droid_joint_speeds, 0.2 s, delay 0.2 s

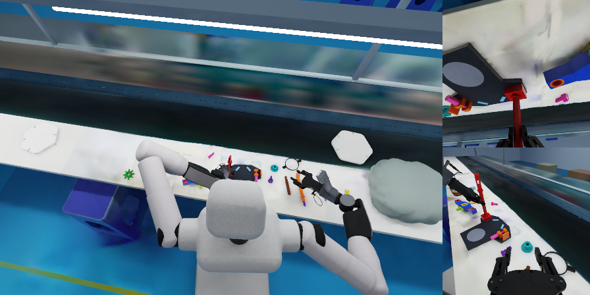R joints -50 52 28 -102 43 -10 51, 337 -311 162, 63 70 -33, 75 -66 0, 45. L joints -100 23 137 -118 52 18 -49, 403 30 108, 61 -22 -76, 34 94 0, 16. Camera -113 34 1297, 47 3 -88, 2 -100 -2

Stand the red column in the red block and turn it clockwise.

[0.00, 0.00, 0.00, 0.00, 0.00, 0.00, 0.00, 0.35, -0.01, 0.41, 0.00, 0.24, 0.81, -0.67, 0.97, 1.00]
